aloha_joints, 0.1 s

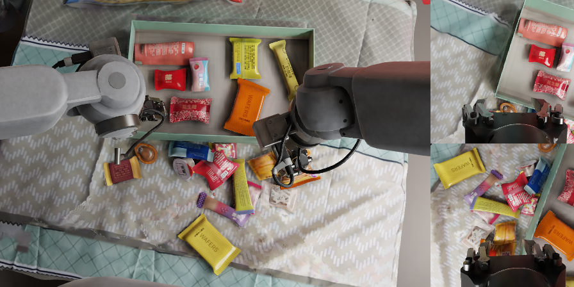R joints 28 63 -111 94 31 -15 -29, 361 -104 71, -9 15 -98, 87 50 0, 55. L joints 0 -46 68 -103 -144 -2 -67, 385 153 92, 12 3 -99, 39 -92 2, 77. Camera 120 -30 1170, 22 3 -97, 14 -99 0
[0.006, -0.809, 1.181, -1.799, -2.520, -0.042, -1.164, 0.88, 0.492, 1.091, -1.933, 1.637, 0.549, -0.261, -0.513, 0.63]

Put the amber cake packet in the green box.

[0.006, -0.809, 1.181, -1.799, -2.520, -0.042, -1.164, 0.89, 0.442, 1.110, -1.930, 1.599, 0.555, -0.266, -0.486, 0.64]
